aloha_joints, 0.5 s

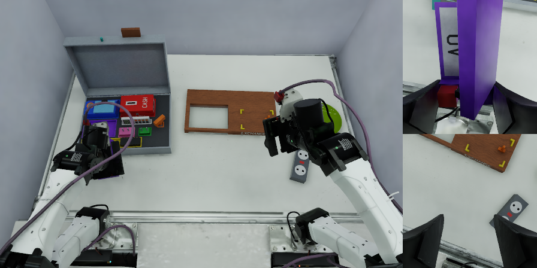R joints 23 53 57 -48 1 1, 236 -209 242, 65 26 -71, 38 -93 1, 67. L joints -7 49 36 -51 -9 -17, 177 301 121, 45 10 -89, 21 -98 -1, 64. Camera -166 6 976, 49 0 -87, 1 -100 0
[-0.125, 0.848, 0.623, -0.888, -0.153, -0.293, 0.73, 0.401, 0.930, 0.993, -0.842, 0.015, 0.010, 0.76]

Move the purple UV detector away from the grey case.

[-0.301, 0.875, 0.650, -0.811, -0.023, -0.046, 0.58, 0.401, 0.930, 0.993, -0.842, 0.015, 0.010, 0.77]
